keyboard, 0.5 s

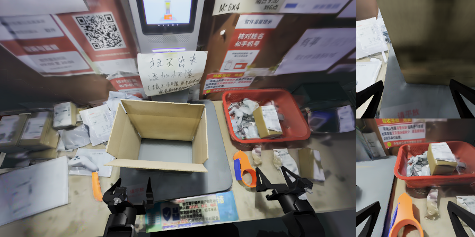R 361 542 61, -6 36 93, 100 4 5, 99. L -133 540 21, -1 48 88, 100 -2 2, 99. Camera 714, 3 90 44, 100 -3 0

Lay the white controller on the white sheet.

L> a109 f14 w29 k11 q23 l4 x11
